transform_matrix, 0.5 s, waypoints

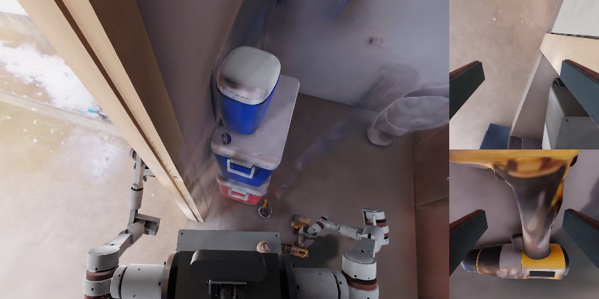R 247 -483 62, -2 1 -100, -29 -96 0, 78. L 460 413 530, -3 2 -100, 1 -100 -2, 78. Camera 41 -2 1716, 46 3 -89, 2 -100 -2
right matrix: 0.956 -0.294 -0.018 0.247 -0.294 -0.956 0.008 -0.483 -0.020 -0.002 -1.000 0.062; gripper: 0.078
left matrix: 0.999 0.015 -0.033 0.460 0.015 -1.000 0.017 0.413 -0.033 -0.017 -0.999 0.530; gripper: 0.078

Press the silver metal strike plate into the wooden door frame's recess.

right matrix: 0.914 -0.402 -0.047 0.357 -0.388 -0.904 0.180 -0.439 -0.115 -0.147 -0.983 0.195
left matrix: 0.999 0.014 -0.033 0.460 0.015 -1.000 0.017 0.413 -0.033 -0.017 -0.999 0.530
